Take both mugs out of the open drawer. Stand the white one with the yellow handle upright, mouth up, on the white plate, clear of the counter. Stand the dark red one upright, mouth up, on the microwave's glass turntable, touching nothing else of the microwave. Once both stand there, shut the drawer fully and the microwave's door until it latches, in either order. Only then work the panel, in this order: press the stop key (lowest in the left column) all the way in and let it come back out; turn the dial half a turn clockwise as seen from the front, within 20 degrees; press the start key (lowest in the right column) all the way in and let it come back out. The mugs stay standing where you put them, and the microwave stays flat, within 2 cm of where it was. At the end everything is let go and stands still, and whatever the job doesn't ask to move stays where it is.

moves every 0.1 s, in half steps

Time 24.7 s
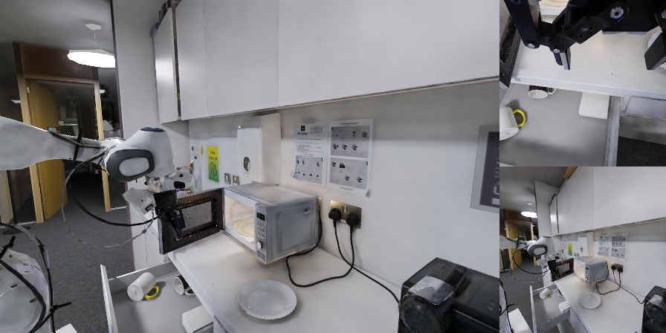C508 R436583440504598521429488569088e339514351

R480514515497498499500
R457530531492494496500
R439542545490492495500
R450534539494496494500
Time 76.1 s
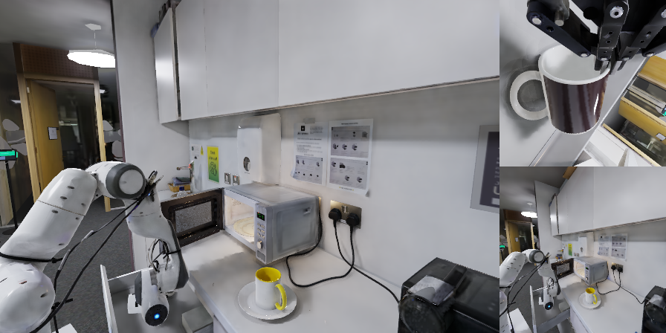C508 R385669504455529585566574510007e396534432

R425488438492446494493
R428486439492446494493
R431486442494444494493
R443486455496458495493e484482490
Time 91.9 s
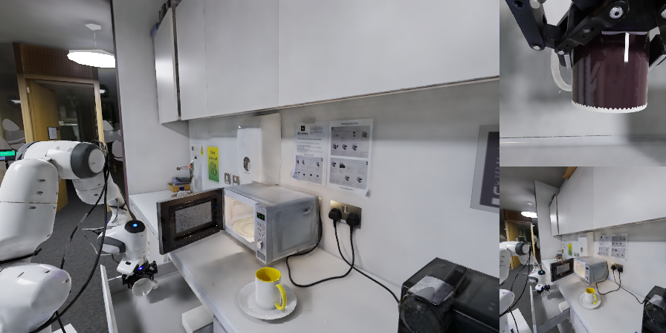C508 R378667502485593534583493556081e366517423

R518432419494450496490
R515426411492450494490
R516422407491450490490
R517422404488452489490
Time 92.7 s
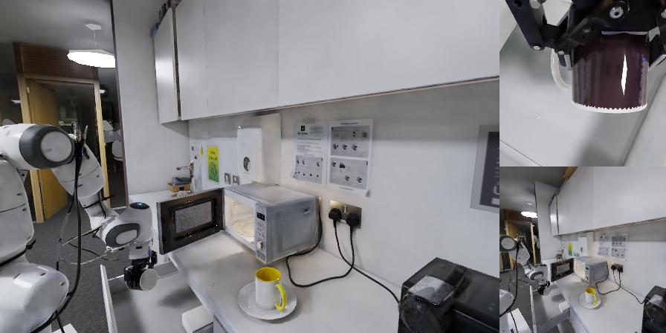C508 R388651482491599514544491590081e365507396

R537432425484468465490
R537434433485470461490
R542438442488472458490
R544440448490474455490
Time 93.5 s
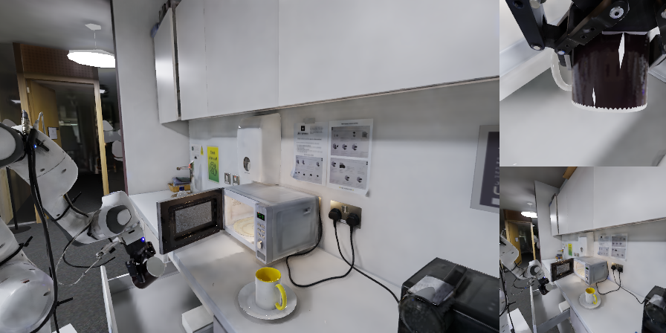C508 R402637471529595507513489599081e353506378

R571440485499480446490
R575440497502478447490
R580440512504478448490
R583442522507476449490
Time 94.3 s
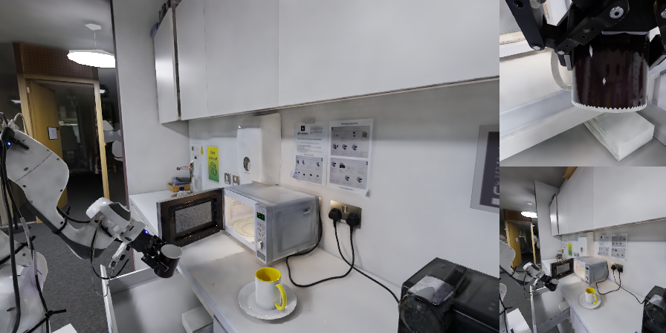C508 R424624472567571519485488598081e338509382

R568454566508478474490
R568458575507478477490
R569462585508476479490
R551474574506482487490
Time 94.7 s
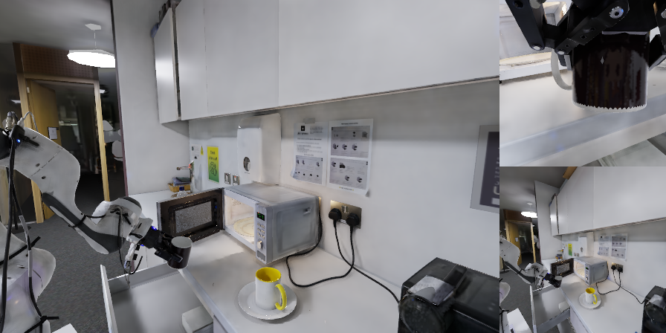C508 R434618479575560528473489596081e340509389

R551478580505480490490
R553478586505478490490
R562474594504476486490
R554478581505482490490
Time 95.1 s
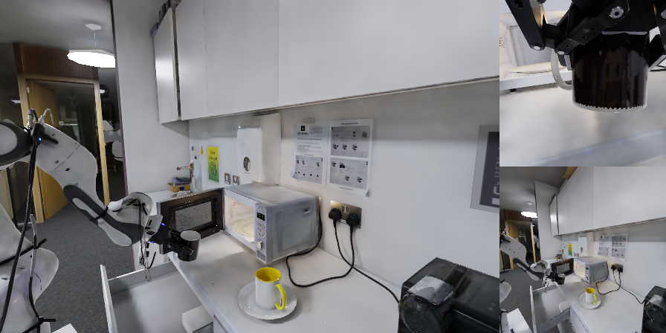C508 R441615487575555536462490592081e349507393

R557480587505482490490
R559480590505480488490
R565478597504478486490
R554482583503482491490
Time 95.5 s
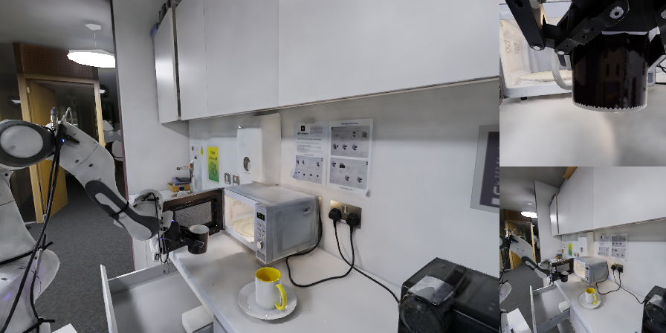C508 R449612496575550544453493588081e360507396

R556484587501482491490
R557484591501480489490
R563480597500476487490
R554486583499480490490
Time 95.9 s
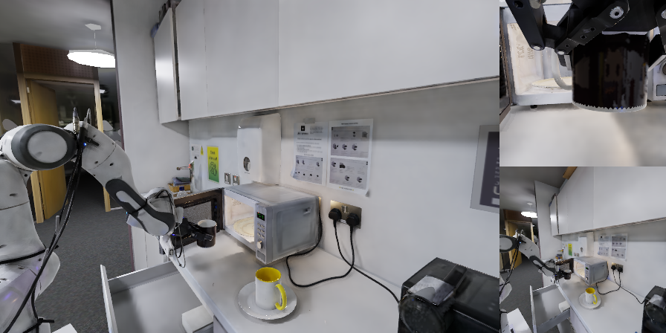C508 R456610506573546551445495583081e371508399

R559488584499482490490
R564490587496482489490
R568488594496480487490
R559492580497484490490
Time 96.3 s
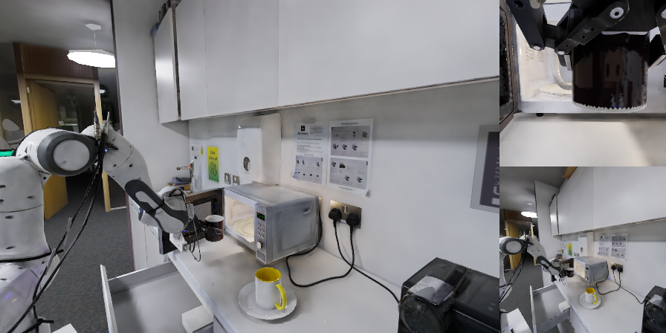C508 R463608516571542557438498578081e382511401

R567498577498488492490
R571504578499492496490
R579504582499494496490e589550541
R563506570499494496490e571544536
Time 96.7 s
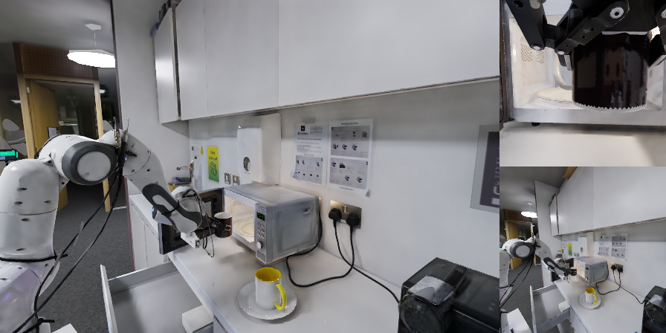C508 R473607524570541558436499577081e393515404

R562510575497494497490
R561510579497494499490
R569508583497496499490
R576510585
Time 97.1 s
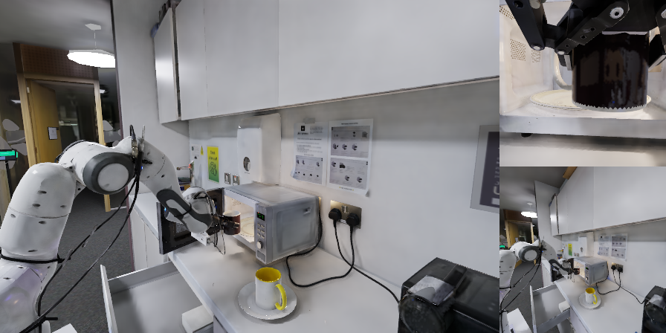C508 R482607532571540559436500577081e401521408

R579514588
R575516589496494501490
R575518589496494501490
R567520583496494501490
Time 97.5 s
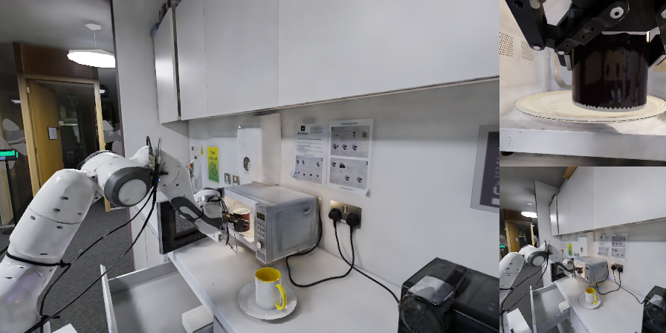C508 R492608539571540558436500577081e409528413

R558518576497494503490
R547518569496494501490
R539516561496494501490
R531516555
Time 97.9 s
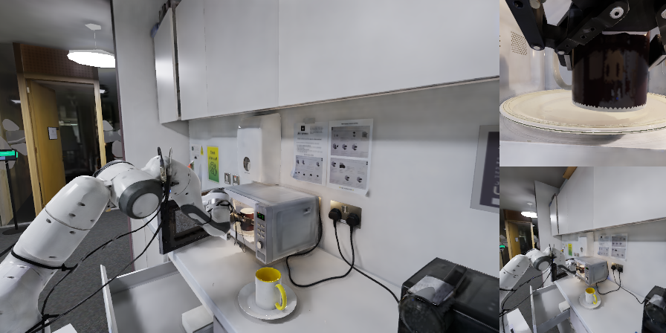C508 R500610546570541558436500577081e415537417

R524514549
R515512539
R511512534
R508514531
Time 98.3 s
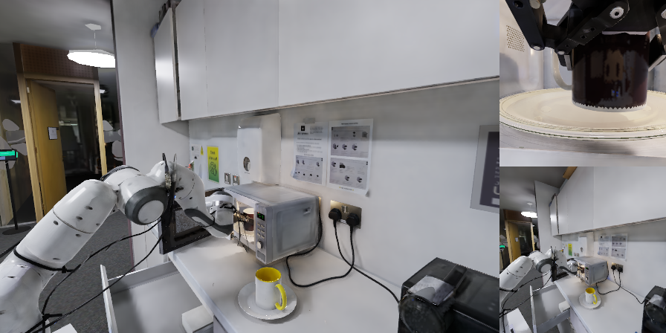C508 R504611550570541559436500577081e418542420

R505516530
R502520527
R499522523
R497518522
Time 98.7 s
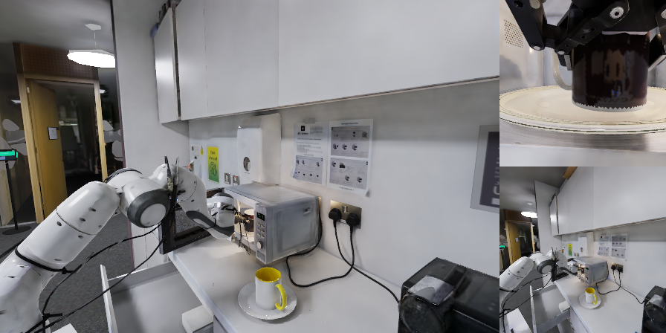C508 R505613551570541559436499577081e419544421

R496512520
R495510518
R495510518
R495510518
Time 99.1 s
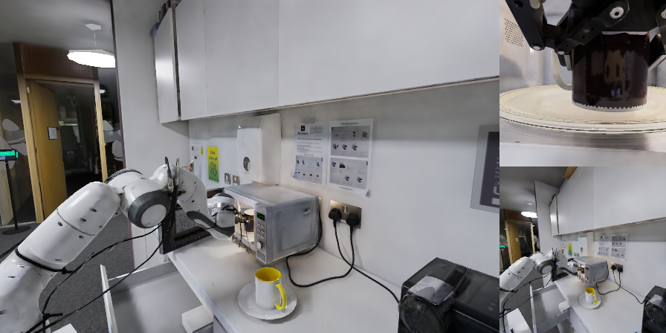C508 R505613551570541559436500577081e419544421

R495510516
R495510512
R497510505
R498510501
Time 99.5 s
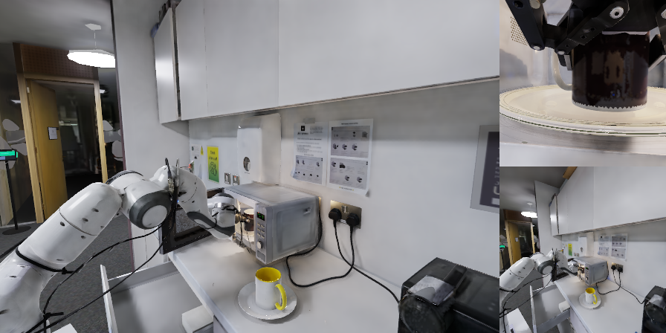C508 R504613554569541560434501575081e419546423

R499510498
R499510496
R499510496
R499510496
R499510496
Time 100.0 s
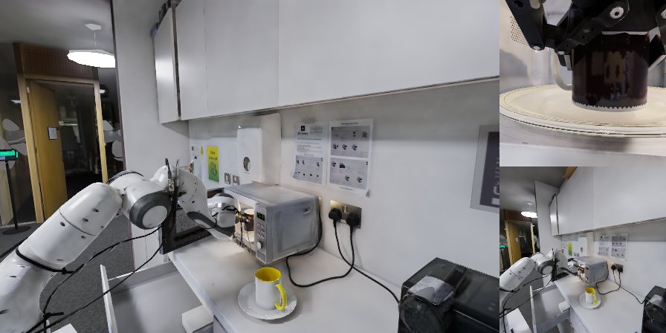C508 R504613554569541560434501575081e419546423

R499510496501502502514
R499510496501502502507
R499510496501502502507
R499506496
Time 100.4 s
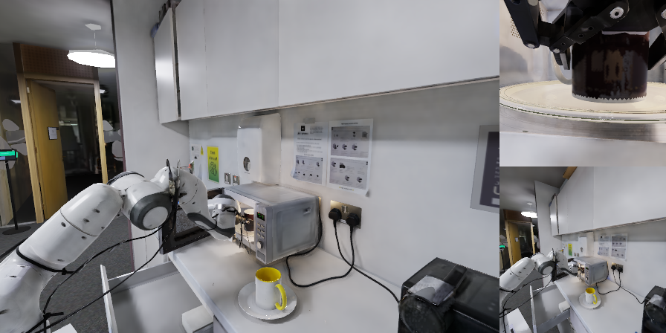C508 R504616553569542559434501575088e419547423

R499494498
R502482499
R502480499
R502480499
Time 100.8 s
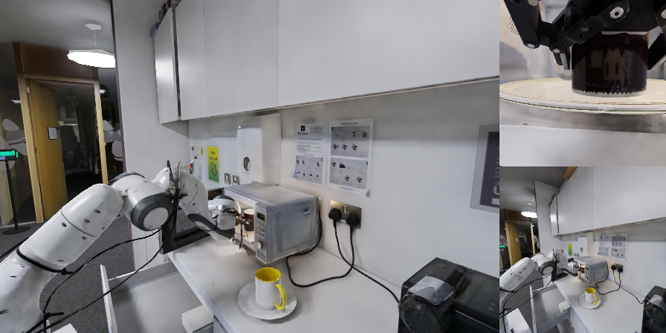C508 R504616553569542559434500576088e420547423

R499484498
R499488498
R497494497
R485496486
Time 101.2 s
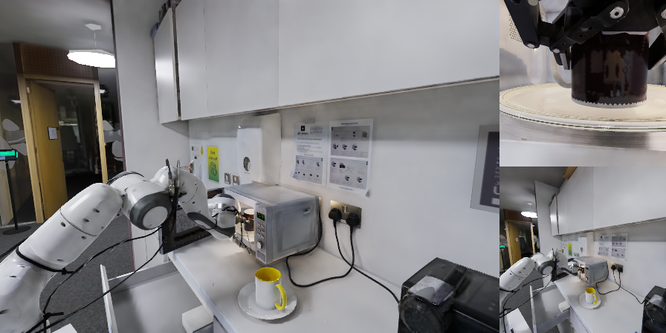C508 R504614554569541560435500576088e419546423

R470496474
R450492455
R435488437
R431484430
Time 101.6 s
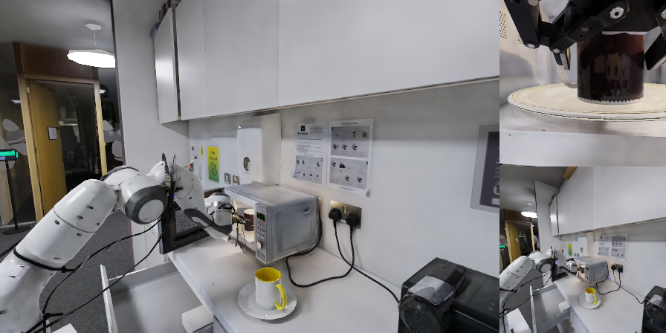C508 R499613550568541560435499576088e416540420

R426484421
R422484416
R417484413
R432486427496500495500
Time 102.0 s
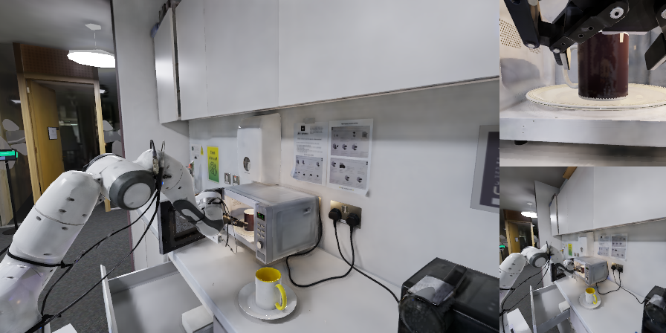C508 R489611542568542560435499576088e410530415

R434488425494500494460
R431488424490498495460
R425488419490498495460
R439488434492498494460
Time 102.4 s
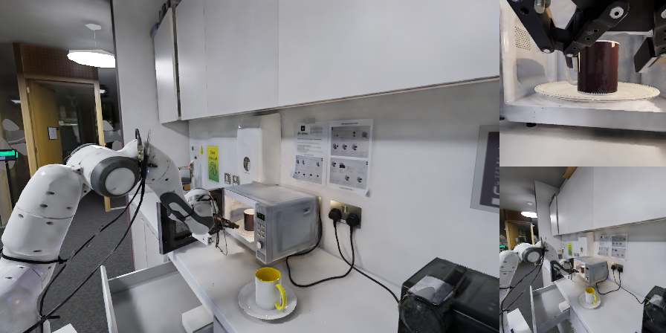C508 R481611534568544559434502575068e403523410

R437488430487496494460
R434492427481496494460
R428494420477494495460
R440494433480496496460
